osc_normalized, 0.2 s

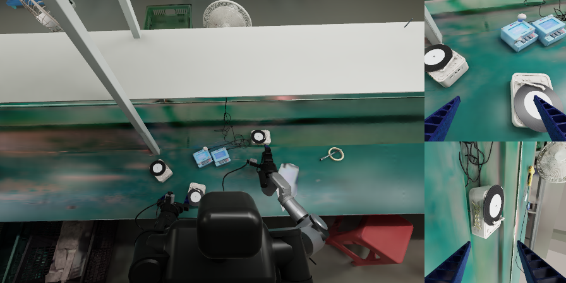R 526 -308 101, 87 0 -49, 49 0 87, 65. L 251 214 144, 82 -14 -55, -17 -98 -1, 103. Camera 45 6 1254, 43 1 -90, -2 -100 -2

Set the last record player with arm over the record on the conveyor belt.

[-0.001, -0.004, -0.002, 0.000, 0.000, 0.000, -0.27, 0.000, 0.000, 0.000, 0.000, 0.000, 0.000, -1.00]
